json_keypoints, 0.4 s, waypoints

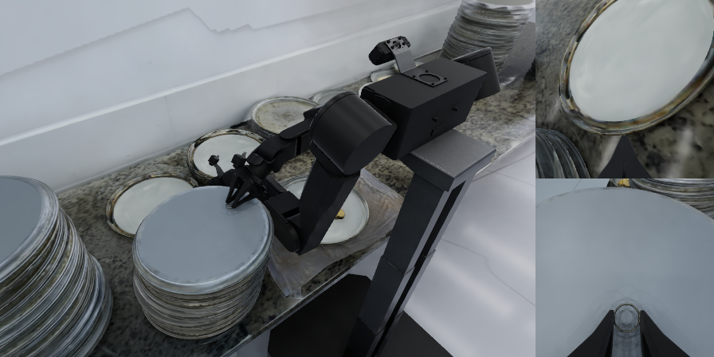R 234 342 261, -11 86 -50, 99 13 0, 21. L 482 314 83, 51 66 -56, 42 -75 -51, 0. Camera -329 640 892, 61 -45 -66, -59 -80 0
{"right": {"points": [247.5, 238.5, 320.4, 214.1, 339.2, 260.7, 254.4, 344.3, 260.5]}, "left": {"points": [421.6, 234.9, 149.7, 486.5, 306.4, 77.8, 478.1, 321.5, 88.0]}}

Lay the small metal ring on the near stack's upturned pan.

{"right": {"points": [247.9, 238.9, 306.7, 220.4, 339.8, 246.4, 247.7, 343.4, 246.2]}}
